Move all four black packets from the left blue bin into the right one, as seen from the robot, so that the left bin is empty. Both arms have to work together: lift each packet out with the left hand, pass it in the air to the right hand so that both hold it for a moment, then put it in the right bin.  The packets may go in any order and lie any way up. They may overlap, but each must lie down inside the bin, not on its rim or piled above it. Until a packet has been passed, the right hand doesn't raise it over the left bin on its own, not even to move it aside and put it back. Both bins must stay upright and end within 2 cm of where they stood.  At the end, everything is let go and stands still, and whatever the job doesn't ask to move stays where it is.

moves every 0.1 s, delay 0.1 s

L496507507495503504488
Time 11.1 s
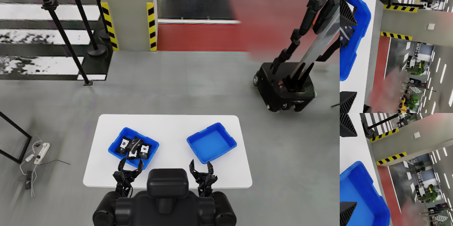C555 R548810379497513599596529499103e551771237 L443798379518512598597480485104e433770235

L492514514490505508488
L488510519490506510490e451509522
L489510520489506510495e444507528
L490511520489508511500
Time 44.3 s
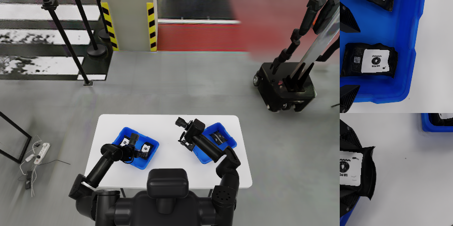C555 R529826419480597514556499583067e574754341 L449836402526587542593490465088e392766311

R534500512501511501490
R533500511501511501490
R533501511501511502490
R534501511501511502490
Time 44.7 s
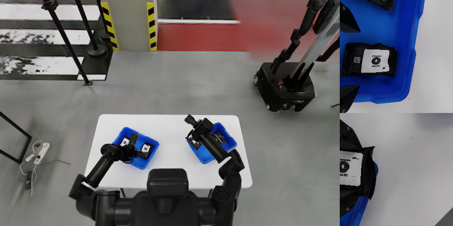C555 R542826424481596519568499573067e578754339 L449836402526587542593490465088e392766311

R534501511501511501490
R533500511501511501490
R532505511501511502490
R532510511501511502490
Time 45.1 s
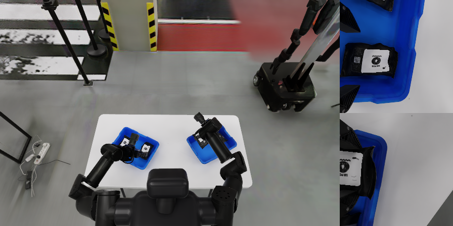C555 R556827428483596524579499562067e579755338 L449836402526587542593490465088e392766311

R527518508500511502490
R521523507500511502490
R515528504500508501490
R511527503500504501490
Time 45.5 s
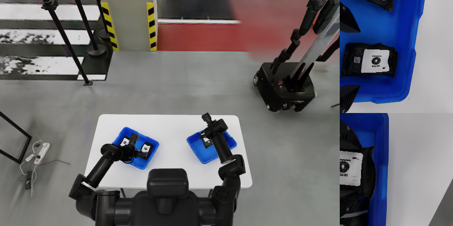C555 R566836431485595527587500550067e577756338 L449836402526587542593490465088e392766311

R506519501
R506515501
R505514503
R505512503
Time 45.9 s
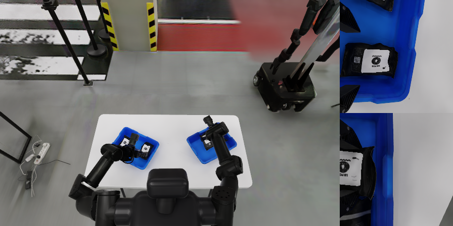C555 R568845431484595526587501549067e574757339 L449836402526587542593490465088e392766311

R504508504
R501503503
R501502503
R502503503
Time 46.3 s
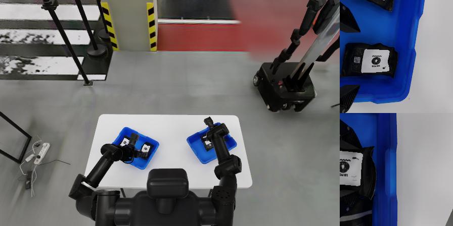C555 R569848432484595526587501549067e572756340 L449836402526587542593490465088e392766311

R503505503
R502505503
R502504503
R502502503
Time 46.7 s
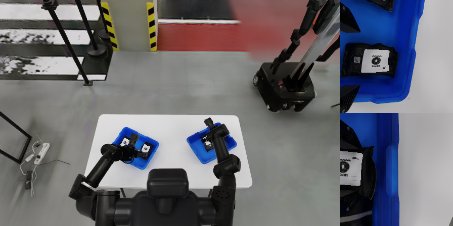C555 R570851432484595526587501549067e571756341 L449836402526587542593490465088e392766311

R501499503
R500498503
R500497503
R500498503
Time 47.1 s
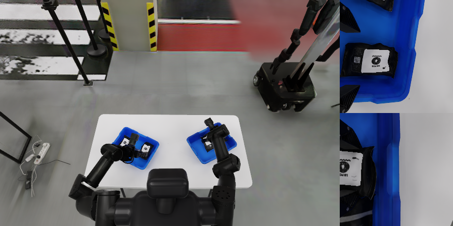C555 R571851432484595526587501549067e570755342 L449836402526587542593490465088e392766311

R500498503
R500498502
hold
hold
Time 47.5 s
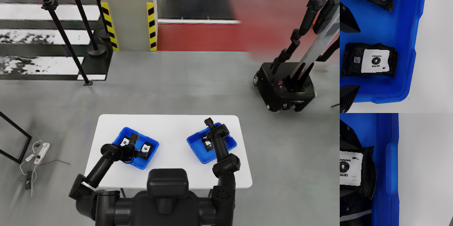C555 R571851433484595527587501549067e570755342 L449836402526587542593490465088e392767311

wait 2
R500500500500500500516 L502510503501502499500
R500500501500500500516 L504519506502504497500
R500500500500500500514 L505525506502505497500
R499500500500500500506 L504523508502504498500
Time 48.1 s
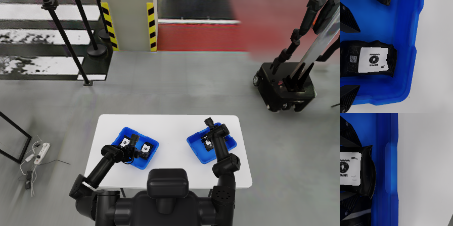C555 R571850433484595527587501549080e570755342 L451842404531584544591487460088e393767311

L503515505
R500502498 L504511505
R500501498 L505511507
L505511506
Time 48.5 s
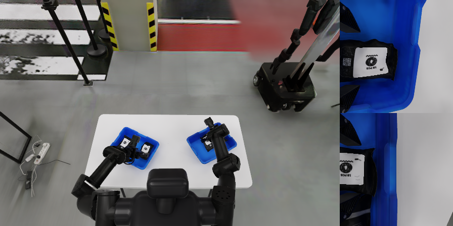C555 R571851433485595526587501549081e570755342 L452849406532584544590487459088e395768312

L504508505
L503506505
L503505505
L503505504
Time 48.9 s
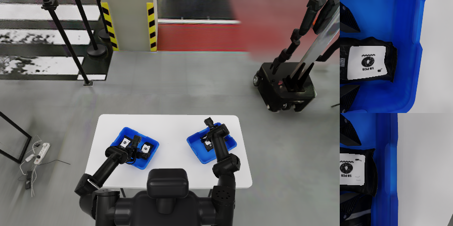C555 R571850433484595527587500549081e570755342 L453852408532584543590487459088e397769314

L502503503
L499500501501501503500
L495497500503501506500
L498497500503501504500
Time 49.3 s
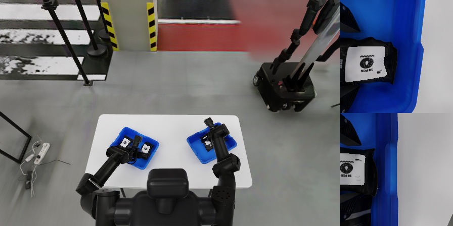C555 R571850433484595527587500549081e570755342 L453852409529584545590491458088e398769314

hold
hold
hold
hold
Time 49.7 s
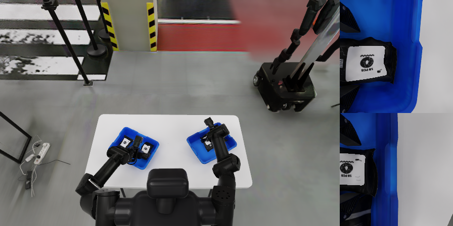C555 R571850433484595527587501549081e571755342 L453852408528584546590493457088e398769314

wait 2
L500500500500500500460
L500500500500500500460
L500500500500500500460
L499501499499500500460
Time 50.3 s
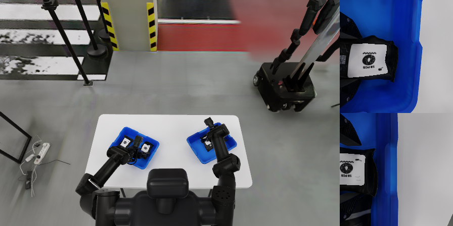C555 R571850433484595527587501549081e571755342 L453852409528584546590493457066e398769314

L499501500499500500460
L500501500500500500460
R500489499 L499491500
R499477497 L499482500
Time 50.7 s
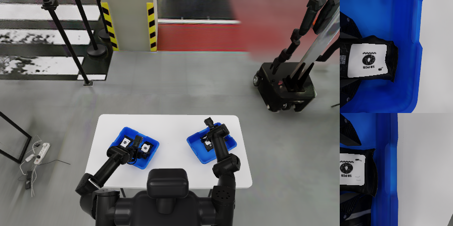C555 R571849432485595526587501549081e572756341 L452852408528585545590493457066e397768314

R490472494 L500472504
R481474491 L501467505
R476479489502494501500 L504467506502505500490
R476481489504488502500 L507469506503510501490
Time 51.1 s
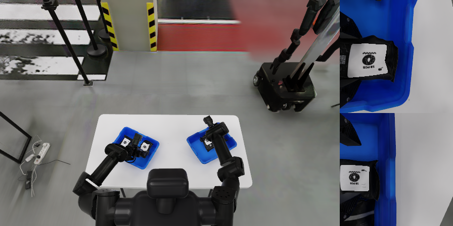C555 R565838429483595527586501551081e579758335 L453841408529585544589493455066e394766315

R477484487504484502500 L510470506504513501490
R476484487504482502500 L512472505504515501490
R476484487504482503522 L514475504504516502490
R477484487504482503522 L517477503504517502490
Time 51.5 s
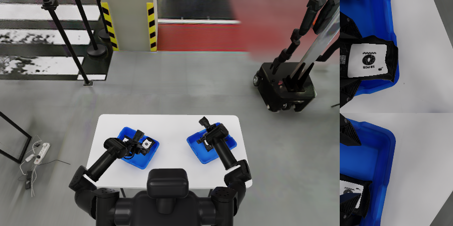C555 R555831424472592527571501570085e587759329 L457831409536584541578497437066e391760320

R477485487504482502517 L521481502504517501490
R476485487504482502507 L523483502504516501490
R474486487504482503500 L525487500504516501490
R474488487505482503500 L526489501504516501490
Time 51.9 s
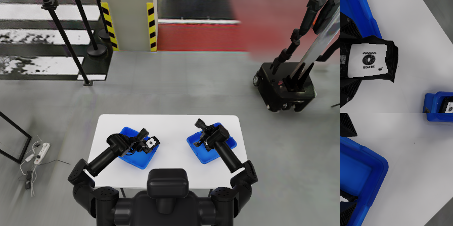C555 R545824419462589524550498586104e592758326 L466825409544583535561502420066e391755325

R473491488504482503500 L526492499504516502490
R472492487504482502500 L527493500504516502490
R472493490505482502500 L527495499503517501490
R471494491504482503500 L527496500503516501490
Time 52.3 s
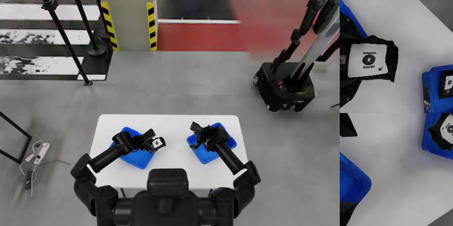C555 R533820413452586518526494596104e594757325 L477823408550582528539507408066e393752331

R472497492504483502500 L526496500503516502490
R471498494505483502500 L527496500503516501490
R470500493504482503500 L526496502504515501490e515499512
R473501495503484502500 L524497501503514502490
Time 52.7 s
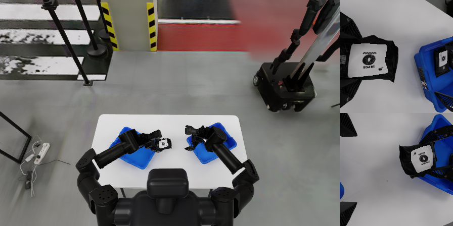C555 R520819409445583510500489599104e593757326 L487823407553582520517512402066e398750336

R484501498502490501500 L517497500502509501490
R486501500502495501500 L513497503501503500490
R486503500 L513498502
R484503499 L514497501
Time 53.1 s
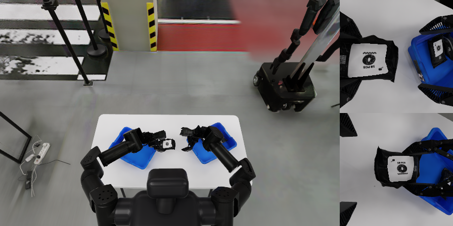C555 R514820408443582506491486599104e589757329 L494823407554583517510513401066e402750339

R488502499500499500500 L511498502
R493500500 L506498502
R495500501 L505498502
R495501501 L506498502
